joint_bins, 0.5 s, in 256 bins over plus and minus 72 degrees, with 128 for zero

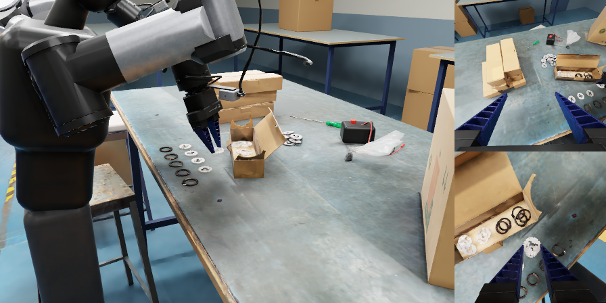R joints -115 -37 83 -108 -93 92 54, 331 -50 72, 28 -29 -92, -73 -69 0, 36. L joints 66 78 100 -140 107 52 73, 340 323 258, 78 -21 -59, -26 -97 -1, 103. Camera -2 -926 439, 36 86 -38, 92 -39 -1

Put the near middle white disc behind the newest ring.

136 129 138 114 142 123 142 64 128 128 128 128 128 128 128 255
